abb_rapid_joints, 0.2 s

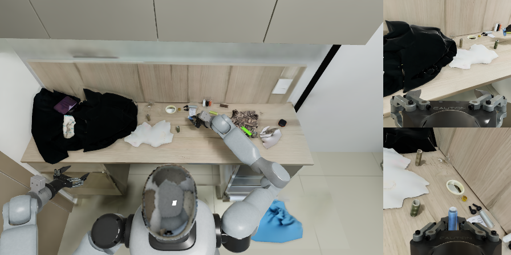R joints -2 51 -29 84 27 -36 -28, 682 -66 92, 59 50 -63, 79 -50 34, 17. L joints 137 -50 -113 -122 -59 30 45, 298 460 200, 77 -28 -58, -35 -94 -1, 101. Camera -137 -37 1195, 56 -2 -83, -1 -100 2
T_ROB_R: MoveAbsJ [-1.6,50.7,-28.6,84.3,27.1,-36.0,-28.2], vmax, fine, tool0;
T_ROB_R: g_MoveTo 17.1;
T_ROB_L: MoveAbsJ [137.1,-50.3,-112.5,-121.8,-58.6,30.3,44.9], vmax, fine, tool0;
T_ROB_L: g_MoveTo 101.0;

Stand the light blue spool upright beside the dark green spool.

T_ROB_R: MoveAbsJ [-9.7,49.5,-22.5,89.1,33.7,-34.2,-21.6], vmax, fine, tool0;
T_ROB_R: g_MoveTo 11.2;
